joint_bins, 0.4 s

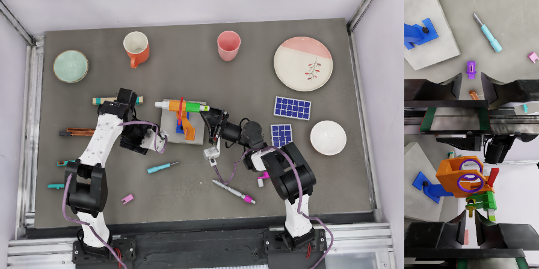R joints 23 119 44 76 -44 -88, 416 -26 130, 39 92 1, 3 -2 100, 20. L joints -14 114 87 -67 25 102, 344 176 55, -19 -39 -90, -90 43 0, 49. Camera -14 -11 1441, 26 -1 -97, -5 -100 0

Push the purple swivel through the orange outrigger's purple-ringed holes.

128 129 129 127 126 128 86 128 128 128 128 128 128 148
